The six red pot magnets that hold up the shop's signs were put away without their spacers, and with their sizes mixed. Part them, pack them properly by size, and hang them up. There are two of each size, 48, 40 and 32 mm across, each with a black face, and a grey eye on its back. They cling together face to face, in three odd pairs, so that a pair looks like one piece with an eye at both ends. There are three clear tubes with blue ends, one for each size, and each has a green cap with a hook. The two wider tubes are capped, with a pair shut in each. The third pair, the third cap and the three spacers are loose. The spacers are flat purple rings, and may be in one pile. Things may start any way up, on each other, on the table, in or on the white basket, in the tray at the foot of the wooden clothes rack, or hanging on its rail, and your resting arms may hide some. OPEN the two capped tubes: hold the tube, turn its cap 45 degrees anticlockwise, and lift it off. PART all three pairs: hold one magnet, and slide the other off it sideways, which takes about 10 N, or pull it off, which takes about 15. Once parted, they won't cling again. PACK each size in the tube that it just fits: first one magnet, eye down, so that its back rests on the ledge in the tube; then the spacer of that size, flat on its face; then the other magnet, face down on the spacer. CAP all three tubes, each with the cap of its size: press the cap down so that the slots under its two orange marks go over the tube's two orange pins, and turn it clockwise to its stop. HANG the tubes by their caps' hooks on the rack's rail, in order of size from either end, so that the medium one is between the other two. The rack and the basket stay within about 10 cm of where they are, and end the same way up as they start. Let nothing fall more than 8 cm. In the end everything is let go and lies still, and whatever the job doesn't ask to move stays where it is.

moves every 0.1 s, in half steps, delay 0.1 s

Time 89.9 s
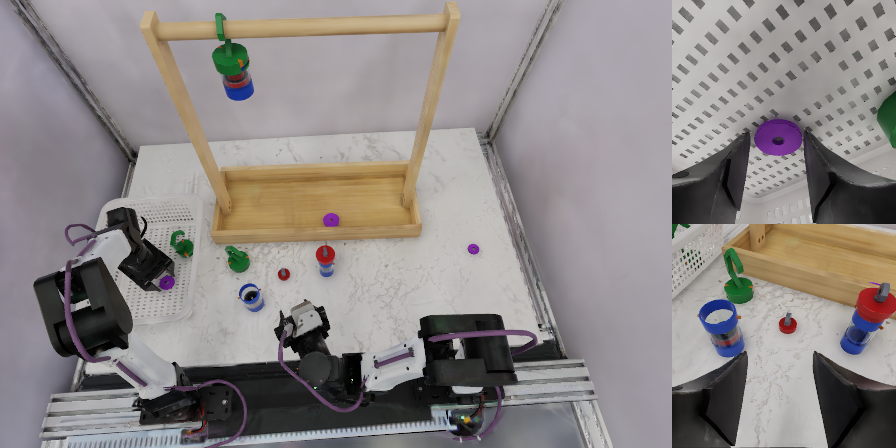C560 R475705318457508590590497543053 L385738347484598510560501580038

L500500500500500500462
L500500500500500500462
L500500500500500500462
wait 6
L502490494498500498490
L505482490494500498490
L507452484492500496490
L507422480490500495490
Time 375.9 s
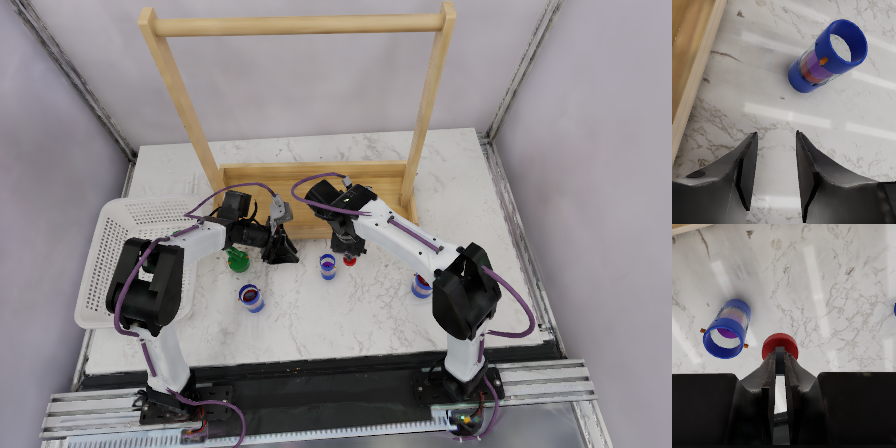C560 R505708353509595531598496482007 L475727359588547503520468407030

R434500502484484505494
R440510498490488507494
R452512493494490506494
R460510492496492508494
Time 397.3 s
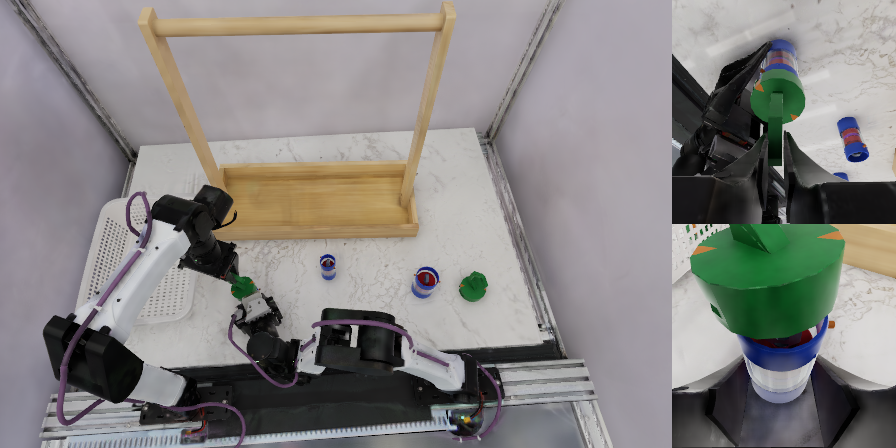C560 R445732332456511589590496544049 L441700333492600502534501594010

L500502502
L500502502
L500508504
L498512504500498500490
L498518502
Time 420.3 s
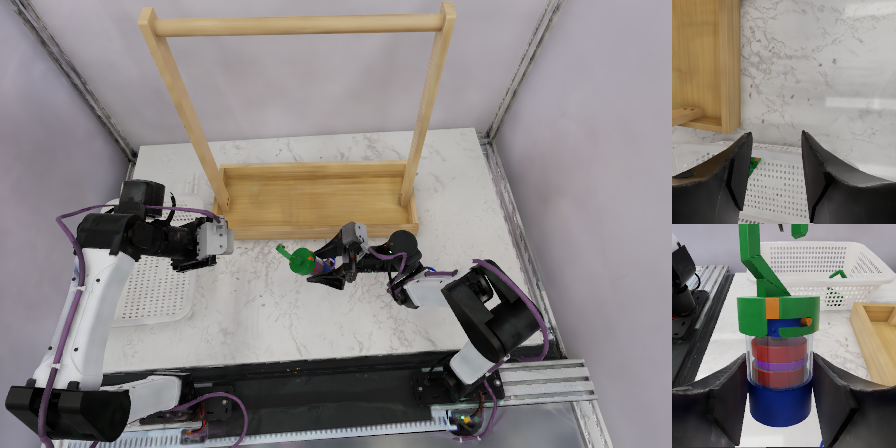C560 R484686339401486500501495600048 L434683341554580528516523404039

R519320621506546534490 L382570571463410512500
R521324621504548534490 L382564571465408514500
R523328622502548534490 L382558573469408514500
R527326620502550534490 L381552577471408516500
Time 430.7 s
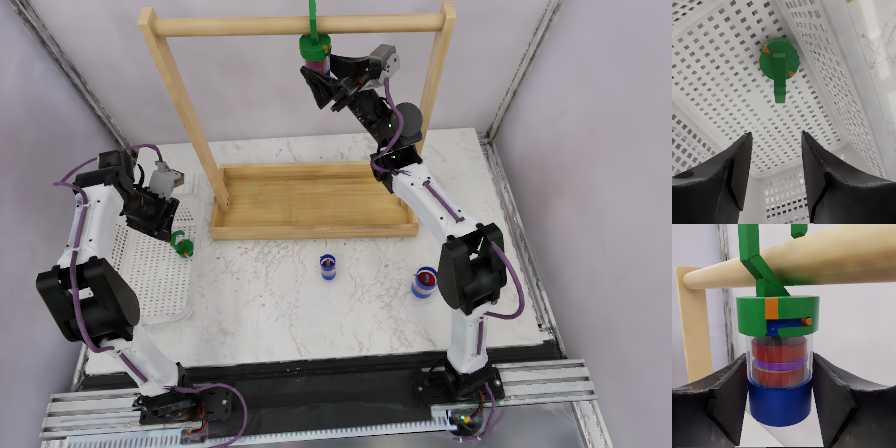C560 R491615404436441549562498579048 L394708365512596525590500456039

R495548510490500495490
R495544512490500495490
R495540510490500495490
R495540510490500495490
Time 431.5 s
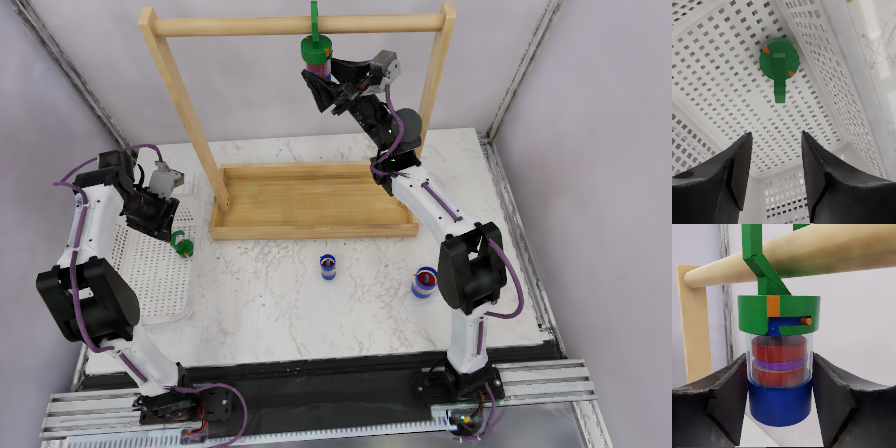C560 R491616404437439548562498578048 L394708365512596525590500456039

R491534512488500493490
R491534512488498493490
R489534511486498493490
R489534511486498493490
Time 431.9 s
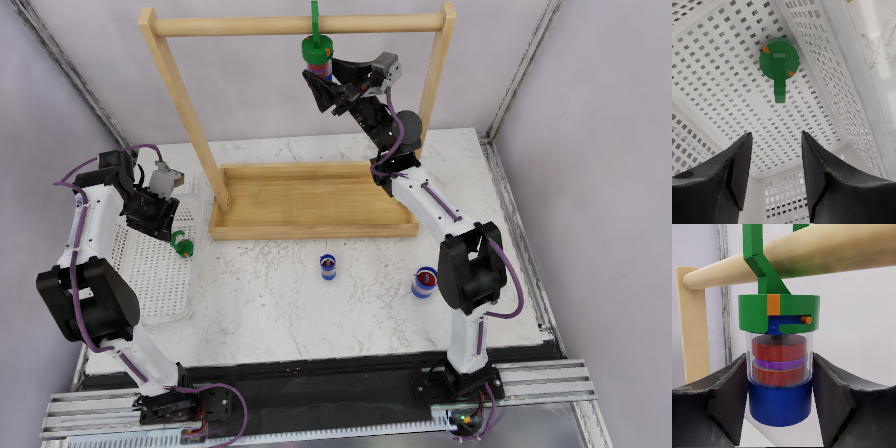C560 R492616404438439548563498578048 L394708365512596525590500456039

R489532513486498493490
R489532513486498493490
R489532513488498493490
R491520510492498496490
R496508506496500498490
R498500504
R498494502500500500490
R498494500
R498494500
R498494500
R498494500
R498494500
R498494500
R498494500
R498494500
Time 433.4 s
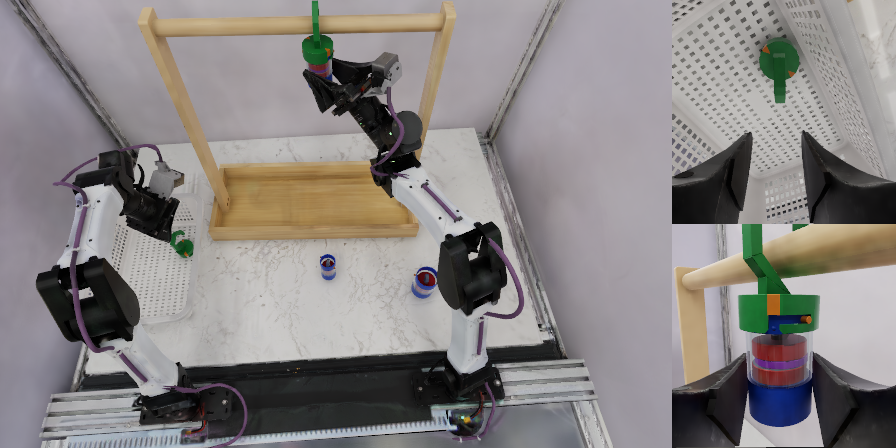C560 R492616404438439549563498577048 L394708365512596525590500456039

R498494500
R498494498
R498492498
R498492498
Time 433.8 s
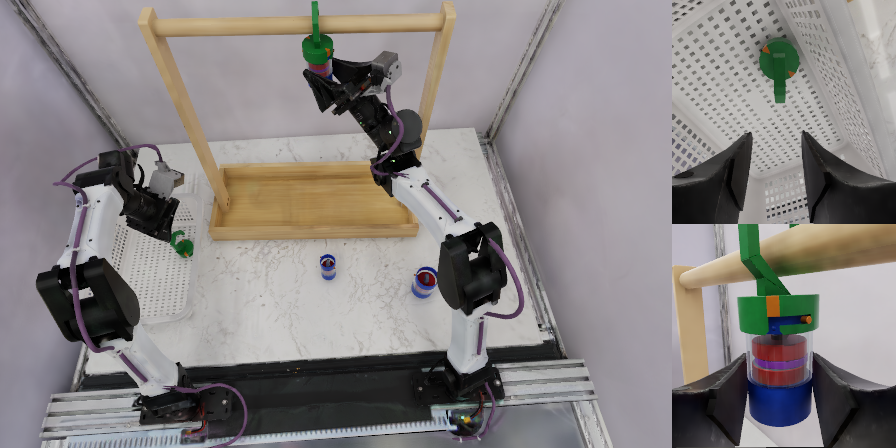C560 R492617405438440550563499577048 L394708365512596525590500456039

R500492496
R502492496
R502490496
R500490494
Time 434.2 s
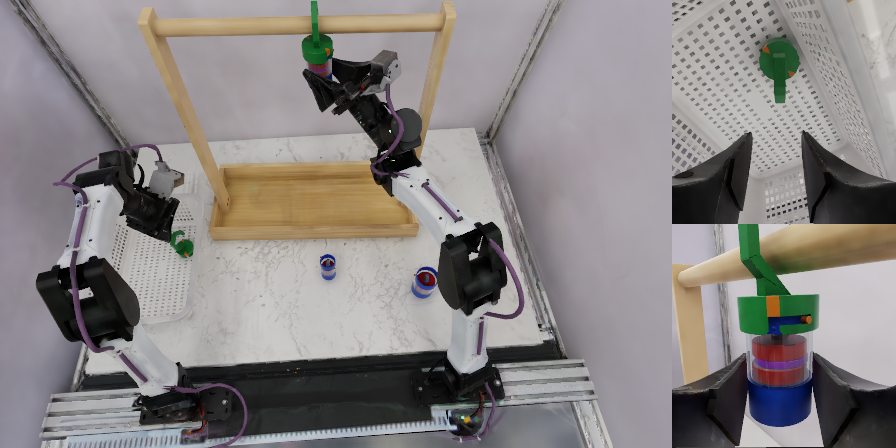C560 R492617405438440550563499577048 L394708365512596525590500456039

R500492500
R500492504
R502494506
R502496504
R508482498508502504490
R515464491512504509490
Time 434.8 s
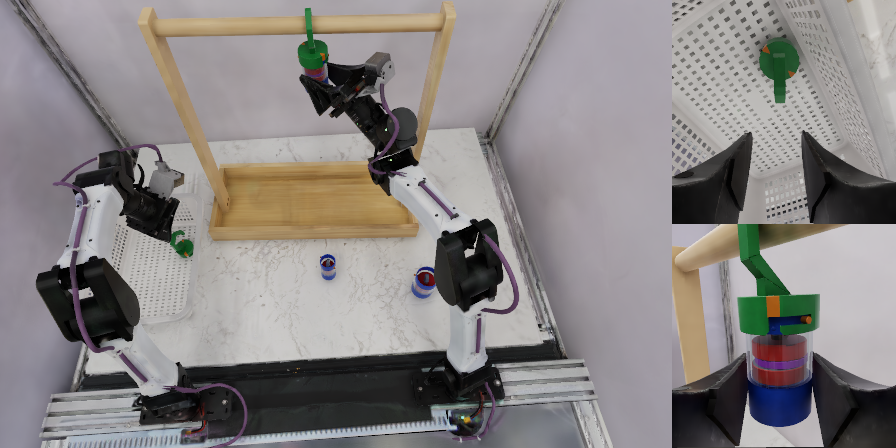C560 R489621407435444550561499579048 L394708365512596525590500456039

R515464491510504509490
R515464491510504509490
R515464491510504509490
R515464491510504509490
R515464491510504509490
R515466491510504507490
R514470493510504507490
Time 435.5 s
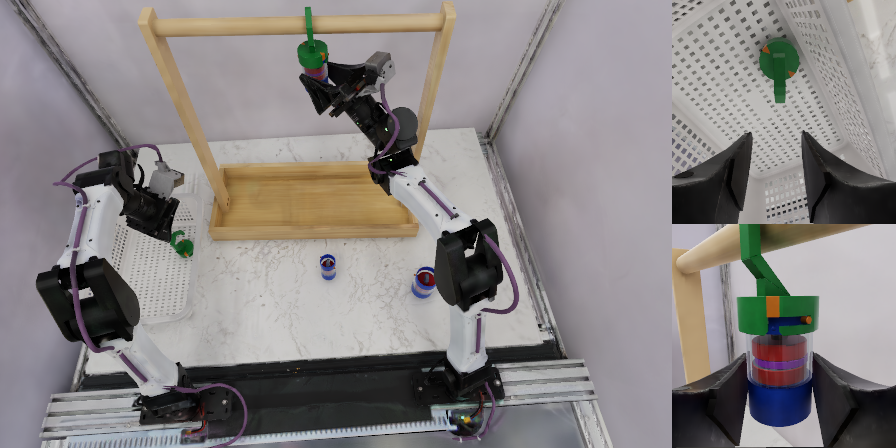C560 R490620406435443550561499579048 L394708365512596525590500456039

R512474493508504506490
R512480495506504504490
R508486496
R506490496
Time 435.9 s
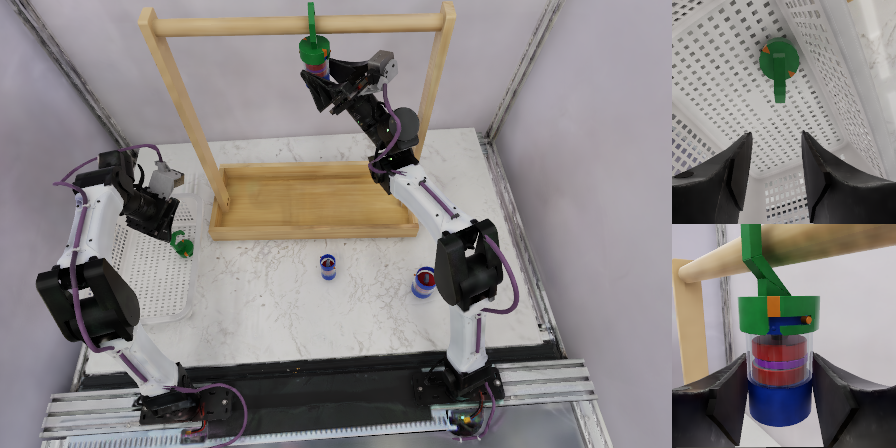C560 R491618406437440549562498578048 L394708365512596525590500456039

R504494498
R502494496
R502496496
R500496496
R500496496
R500496496
R500496496
R500496496
R500496496
R500496498
R500496498
R500500500
R500504502
R500508502
R500512504
R500516504
R500520504
R500524504
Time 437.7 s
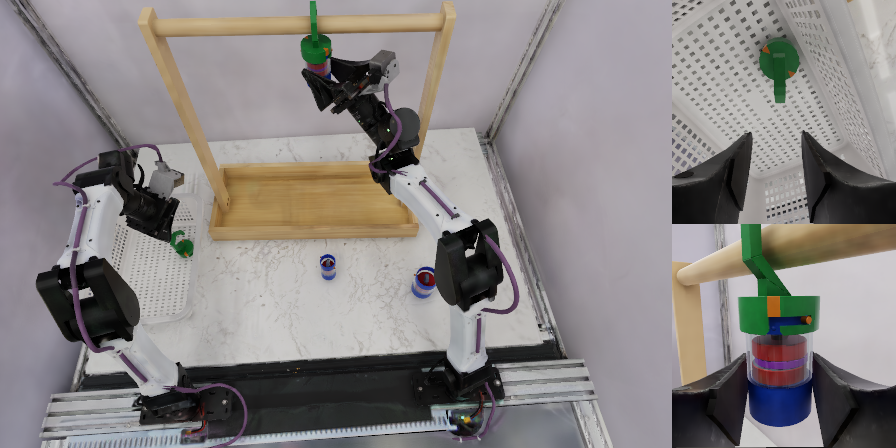C560 R491617406437439549563498578048 L394708365512596525590500456039

R500530506
R498532506
R498534508
R495536510
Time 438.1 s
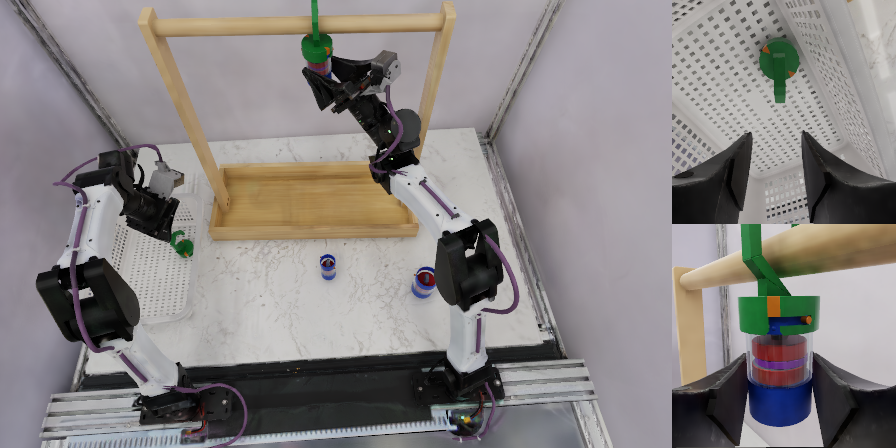C560 R491616405438438548563497578048 L394708365512596525590500456039

R495536510
R495538510
R495536510
R495532510
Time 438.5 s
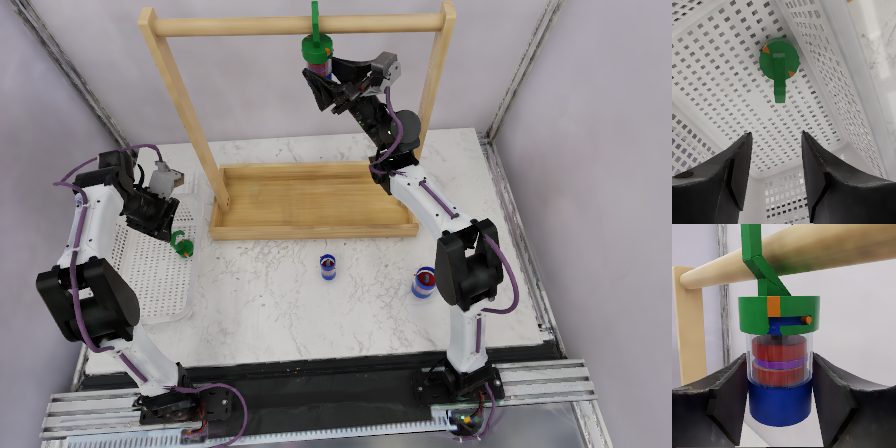C560 R492617405438437547563497578048 L394708365512596525590500456039

R495530512494498498490
R493530512494498496490
R491530510492498496490
R489530509492498496490
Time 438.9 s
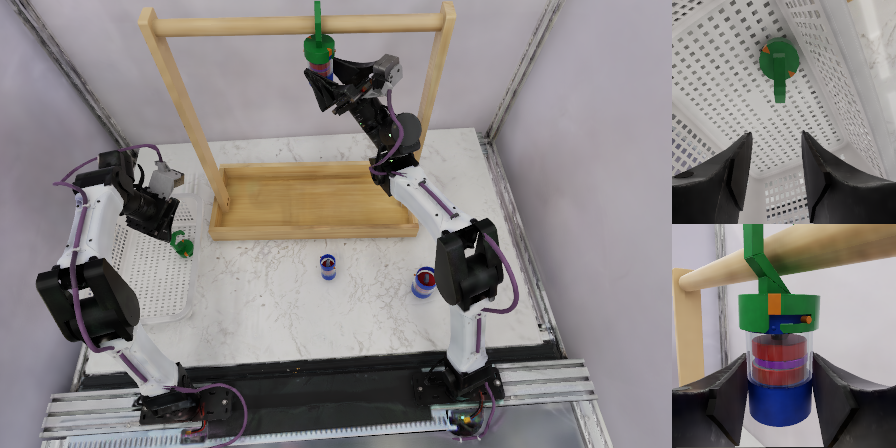C560 R492617405439436547564497577048 L394708365512596525590500456039

R489530511492496496490
R489528511492496494490
R489528511490496493490
R489526511492498494490
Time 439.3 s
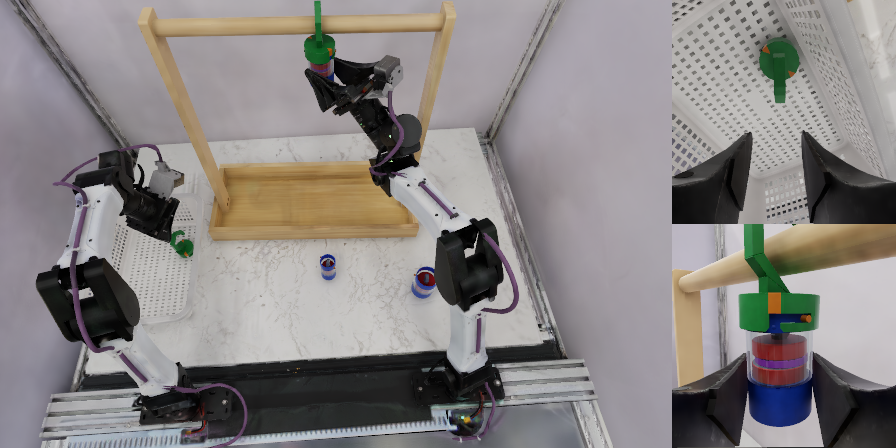C560 R493617405440436547564497577048 L394708365512596525590500456039

R489528511492498496490
R489526511492498496490
R491526512492498496490
R491526512492498496490
R491524512492498496490
R491524512492498496490
R491524510492498496490
R491522510492498496490
R491522510492498496490
R491522510494498496490
R491522510494498496490
R492520508494498496490
R491522510494498496490
R491522510494498496490
R491522510494498496490
R491522510494498496490
R491522510492498496490
R490512503492498496490
R486502499492496496490
R488496497494496496490
R488492499494498496490
R494492504496498496490
R496492508
R498494506
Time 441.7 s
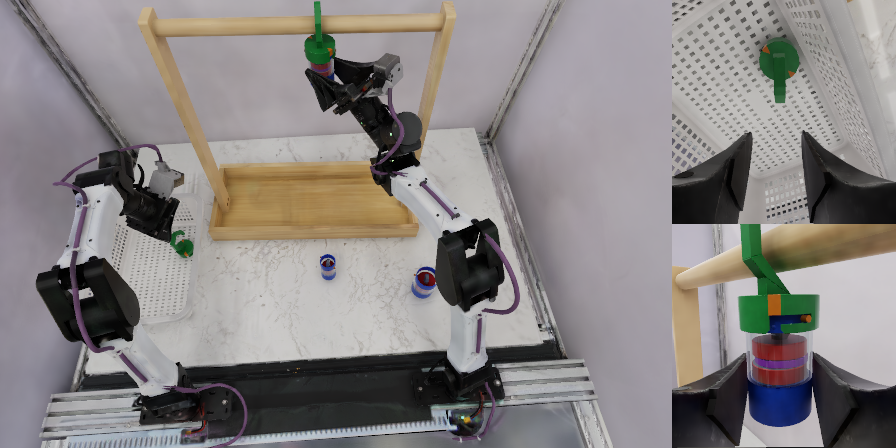C560 R491621407435442550562499578048 L394708365512596525590500456039

R506468496508502506490
R506466496508504506490
R506466496508502506490
R506466496508502506490
R506468496508504506490
R506468496508504506490
R506468496508502506490
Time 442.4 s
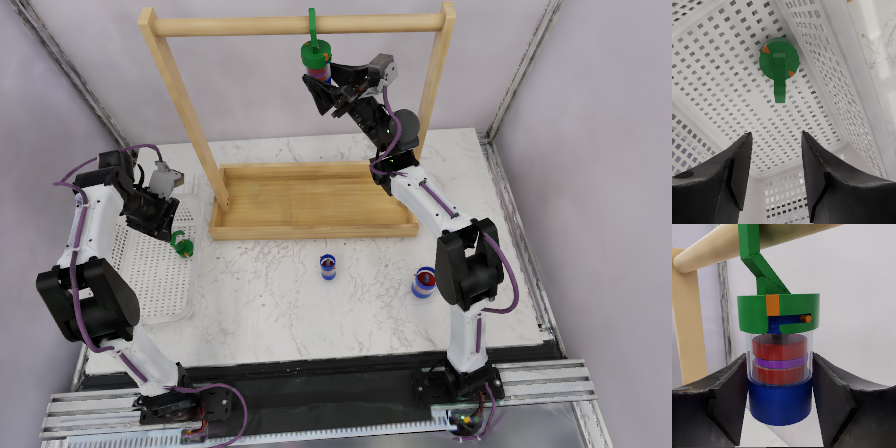C560 R491621407435443550562499578048 L394708365512596525590500456039

R504468494508502506490
R506470494508502506490
R508470492508504506490
R510472493508504506490
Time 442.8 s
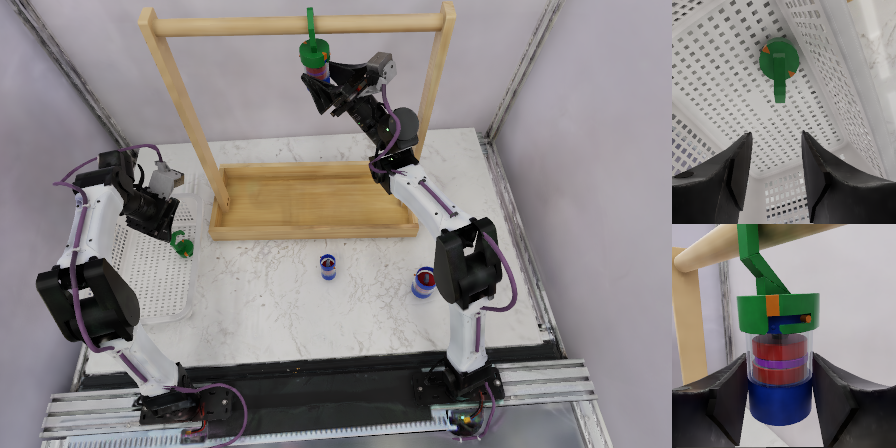C560 R490621408435443549561498579048 L394708365513596525590500456039

R510472493508504506490
R510474493508504506490
R510474493508504506490
R510476493508504506490
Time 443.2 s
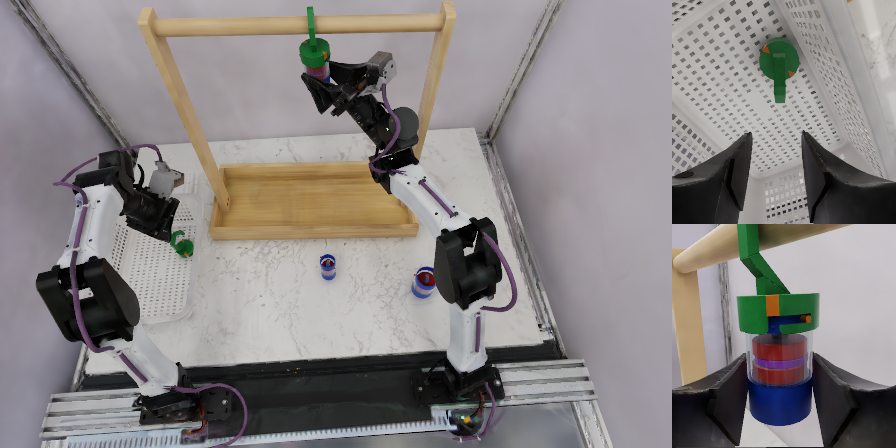C560 R490621408435443550562498579048 L394708365513596525590500456039

R510476493508504506490
R508476492506502506490
R506480492506502504490
R504484492
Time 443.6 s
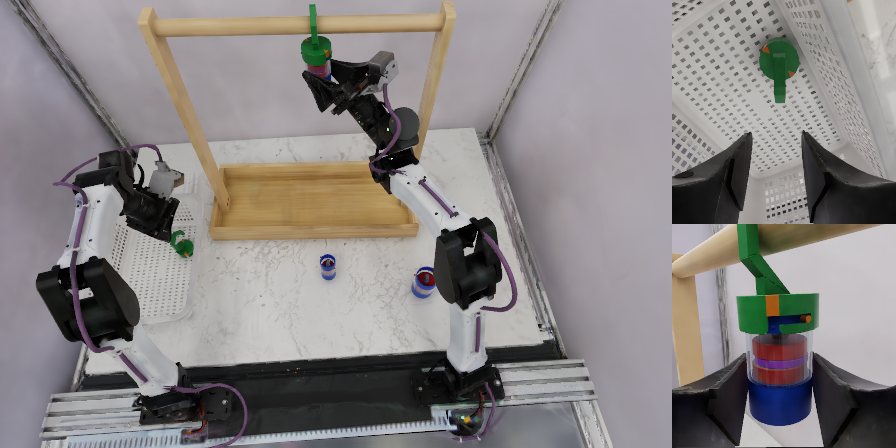C560 R491619408437441550563499578048 L394708365513596525590500456039

R502490492
R498494492
R498496492
R498496494
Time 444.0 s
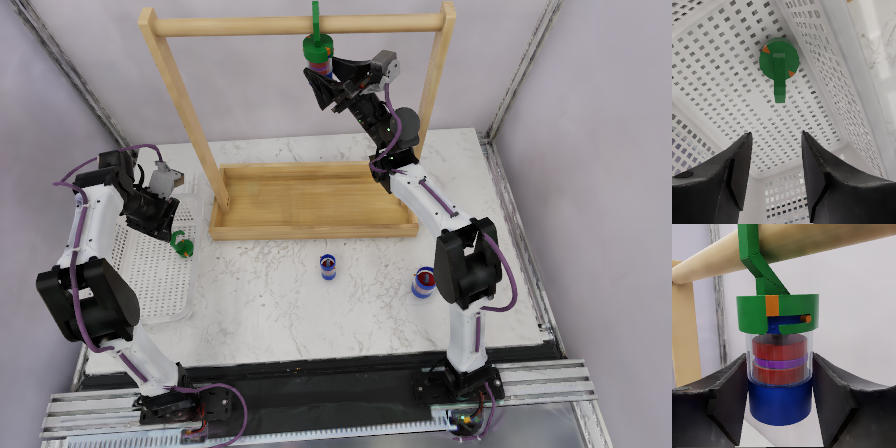C560 R492618408438439550564499577048 L394708365513596525590500456039

R498498494
R496498494
R496498494
R496498494
R498498496
R498498496
R500498496
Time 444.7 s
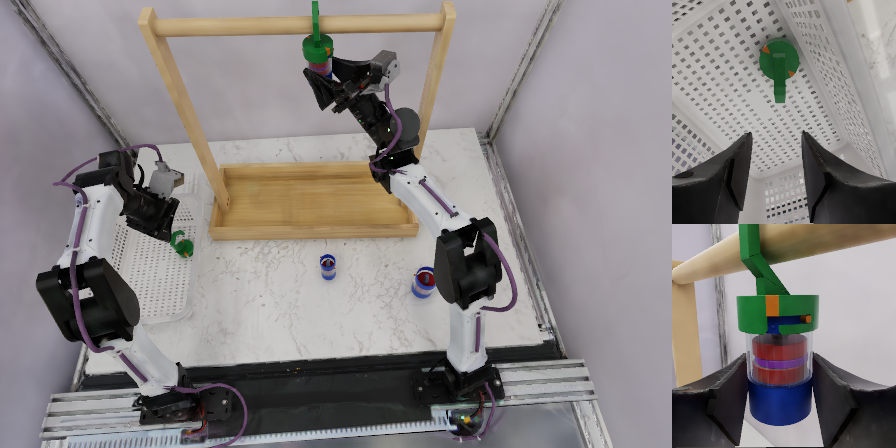C560 R492618408438439549563498577048 L394708365513596525590500456039

R500498496
hold
hold
hold
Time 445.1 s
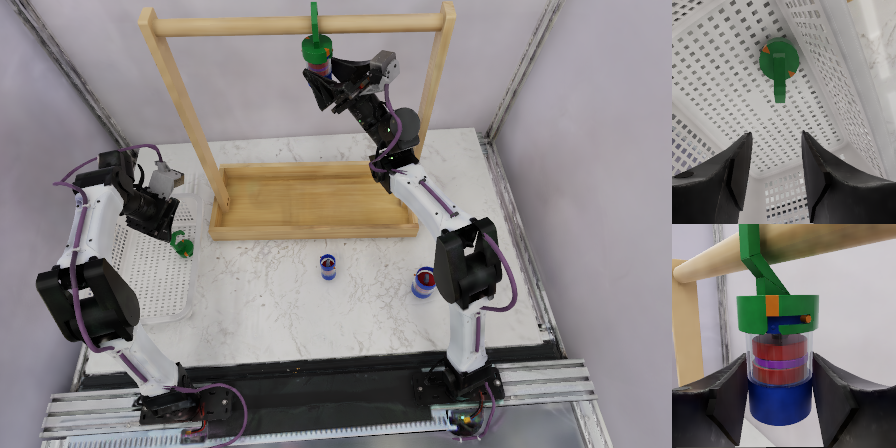C560 R491618407437440549563498578048 L394708365513596525590500456039

R500500500
R500500502
R502504502
R502508504
R500510504
R498516504
R498520504
R498524506
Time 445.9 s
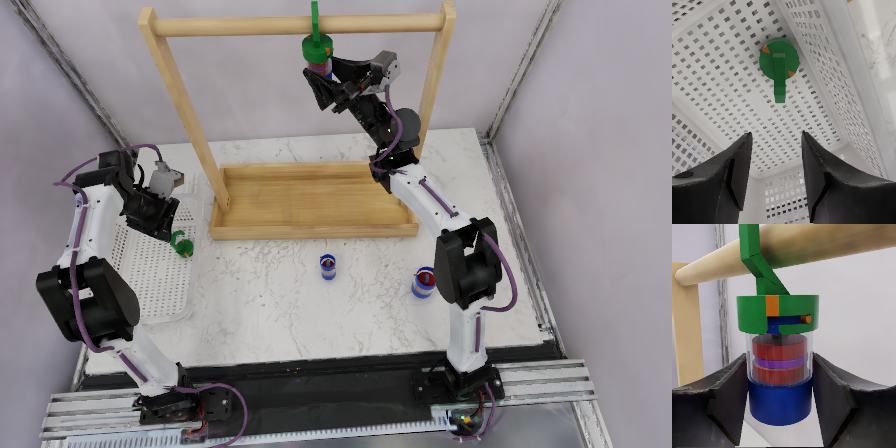C560 R492617407438438548563497578048 L394708365513596525590500456039

R498528506
R496530508
R495532510494500498490
R495534512492500498490
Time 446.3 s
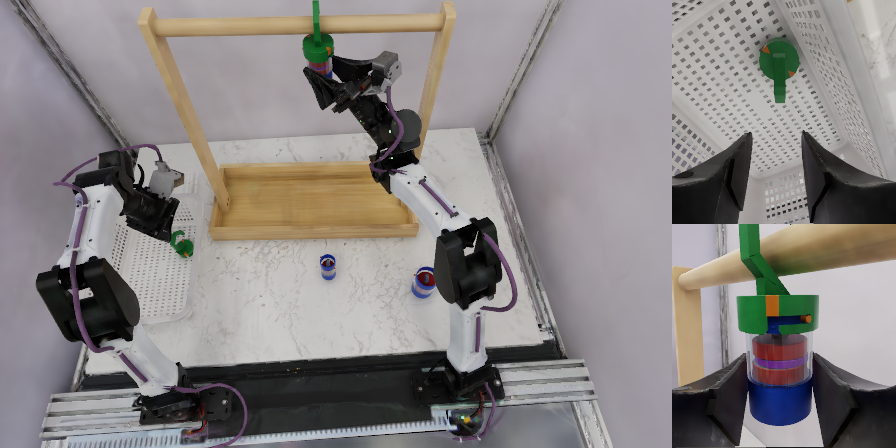C560 R492616406438437547563496578048 L394708365513596525590500456039

R495534512492500498490
R495536512492500498490
R495532512492500498490
R497524510494500498490
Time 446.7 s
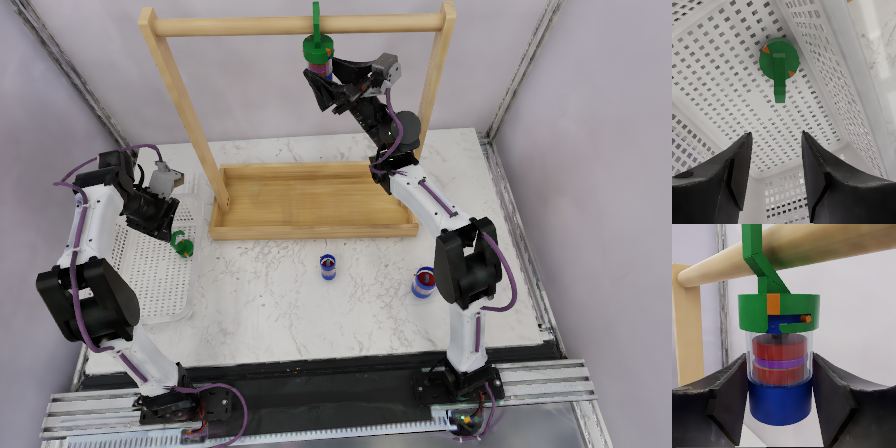C560 R492619407438438548563497578048 L394708365513596525590500456039

R496516508
R496512506
R496508504
R498508504
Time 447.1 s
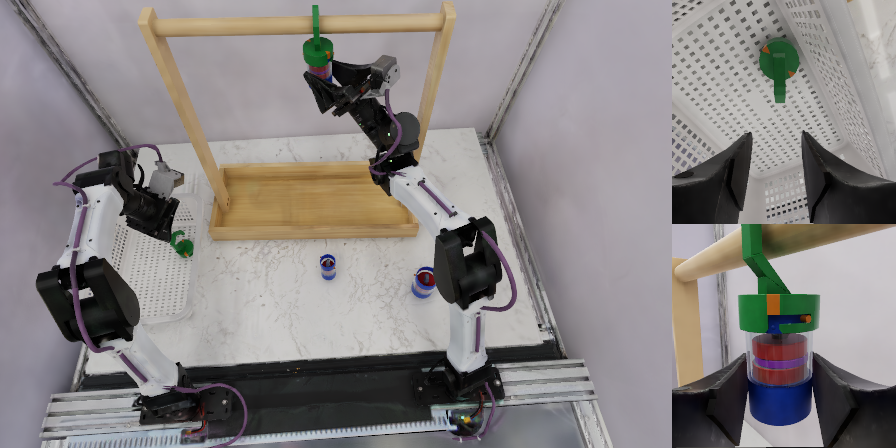C560 R492620407438438548563497578048 L394708365513596525590500456039

R498508504
R498508504
R498508504
R498508504
R498506504
R498506504
R500506504
R500504504
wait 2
